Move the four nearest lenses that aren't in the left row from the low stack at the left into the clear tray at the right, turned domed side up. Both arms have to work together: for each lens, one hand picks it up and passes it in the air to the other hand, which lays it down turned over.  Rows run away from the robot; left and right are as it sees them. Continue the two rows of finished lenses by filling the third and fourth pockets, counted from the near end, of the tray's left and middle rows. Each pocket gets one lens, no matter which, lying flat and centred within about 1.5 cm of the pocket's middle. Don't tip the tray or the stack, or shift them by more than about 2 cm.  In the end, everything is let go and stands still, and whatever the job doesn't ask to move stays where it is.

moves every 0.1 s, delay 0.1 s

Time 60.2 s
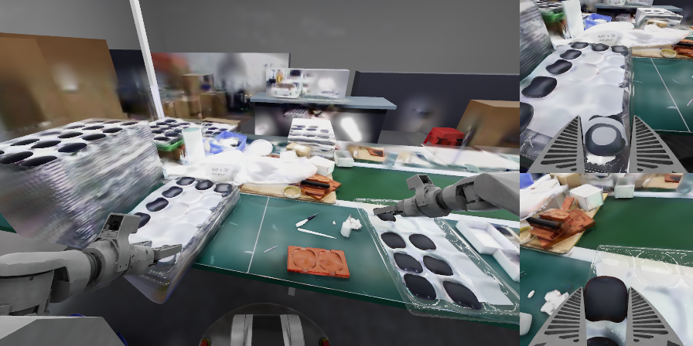C530 R625639413486575565599509510073e615571281 L432624358510565575599500486084e389557218 E500530

R501504501 L498501500
R502503500
R502501500
hold
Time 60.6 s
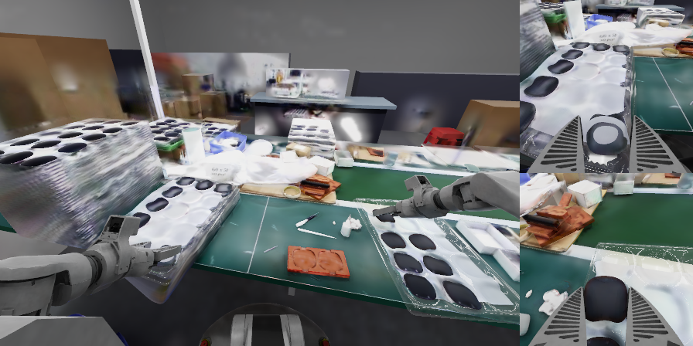C530 R625641414487575564599509509073e615571283 L432624357510565575599500487084e389557217 E500530

hold
hold
hold
hold
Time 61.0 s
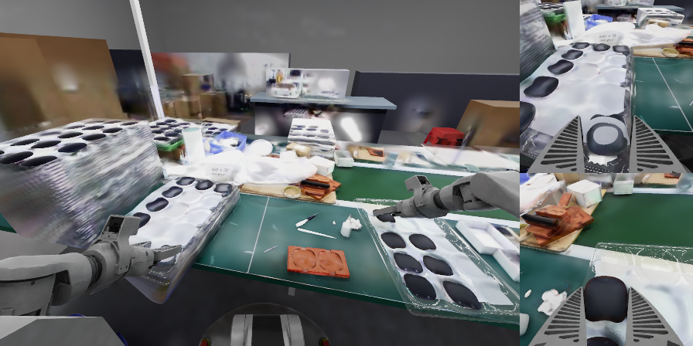C530 R626641414487575564599509509073e615571283 L432624358510565575599500487084e389557217 E500530

hold
R500502500 L500503500
R501504501 L500506500500499501500
R501505502 L501507499
R500504502 L500505501
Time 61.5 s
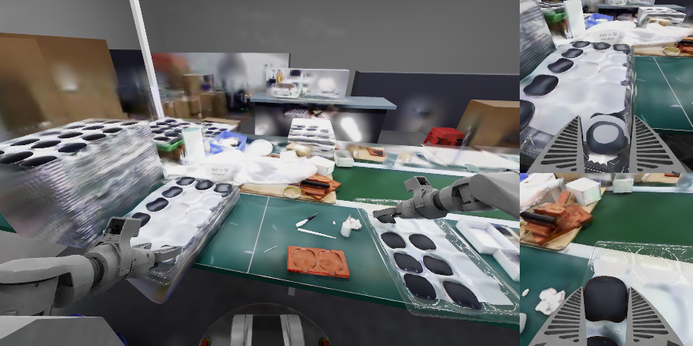C530 R626642414487576564599509509073e614571283 L432626358509565575599501487084e390557218 E500530

R500505501 L500506501
R500506501 L500507500
R499506501 L501507500
R499504501 L501505499
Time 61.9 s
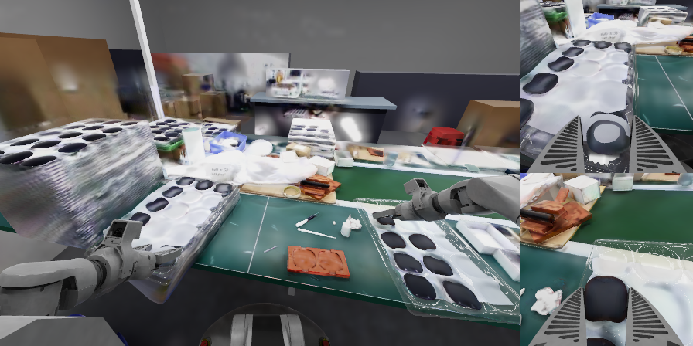C530 R626645414488576564599509509073e614572283 L432628358508565576599501488084e390558218 E500530

R499504501 L501504499
R499505500 L501504499
R499505500 L501505499
R500504500 L501503500
